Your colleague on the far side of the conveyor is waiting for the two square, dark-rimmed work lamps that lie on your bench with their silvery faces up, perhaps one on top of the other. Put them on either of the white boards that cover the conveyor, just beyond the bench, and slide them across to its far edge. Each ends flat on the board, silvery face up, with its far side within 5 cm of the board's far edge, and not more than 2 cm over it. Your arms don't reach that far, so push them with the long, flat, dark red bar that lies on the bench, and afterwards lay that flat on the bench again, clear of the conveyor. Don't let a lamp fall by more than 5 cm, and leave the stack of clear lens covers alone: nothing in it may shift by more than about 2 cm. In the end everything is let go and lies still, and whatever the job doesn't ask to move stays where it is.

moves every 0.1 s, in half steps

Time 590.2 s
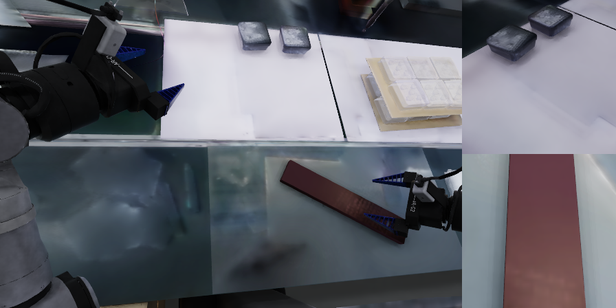C566 R620647284437571531544500590103e676534235 L485597330562532571575500434103e456601224

hold
hold
hold
hold
hold
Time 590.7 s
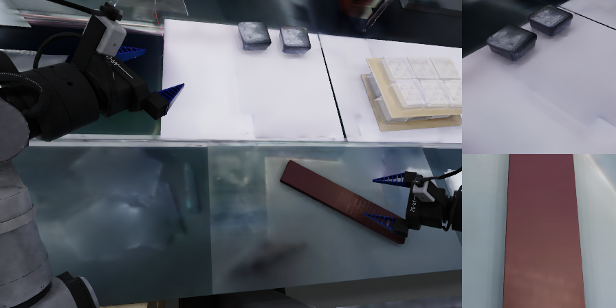C566 R620647284437571531544500590103e676534235 L485597330562532571575500434103e456601224

done
